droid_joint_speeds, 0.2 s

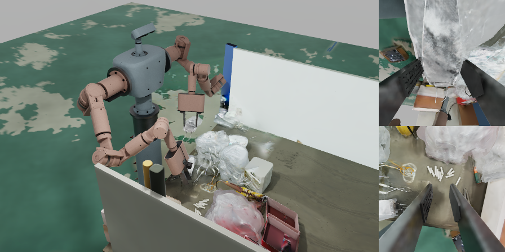R joints -41 61 63 -100 43 109 17, 536 -324 161, 36 7 -93, 26 -97 3, 28. L joints 17 101 126 92 -57 -127 -13, 328 17 214, 14 -28 -95, 89 45 0, 60. Camera 1207 -1304 1294, -46 69 -56, 83 56 0

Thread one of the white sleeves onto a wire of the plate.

[-0.40, -0.01, 0.09, 0.10, -0.69, -0.47, 0.70, 0.67, 0.00, 0.00, 0.00, 0.00, 0.00, 0.00, 0.00, 0.75]
